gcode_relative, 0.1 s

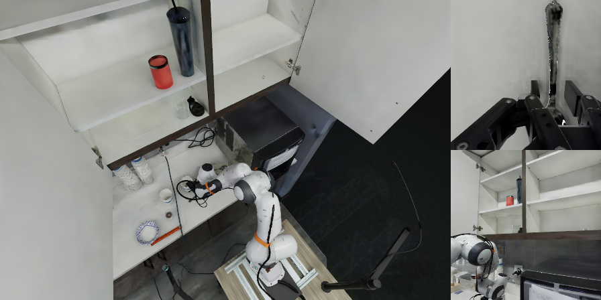R 594 123 21, 4 26 -97, 98 19 9, 33. Camera -36 291 1530, 47 -30 -83, -53 -85 0

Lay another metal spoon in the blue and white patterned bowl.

G91 G1 X0.0 Y0.0 Z0.0 A0.0 B0.0 C0.0 S32.0
